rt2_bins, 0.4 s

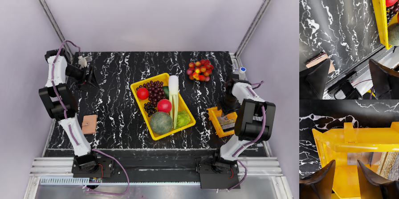R 276 -373 53, 0 -26 -97, -96 -27 7, 38. L 367 323 160, 10 -58 -81, -11 -81 57, 71. Camera -172 14 963, 50 1 -86, 0 -100 -1

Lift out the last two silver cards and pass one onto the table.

0 128 128 128 128 127 128 143 128 128 128 128 128 128 47
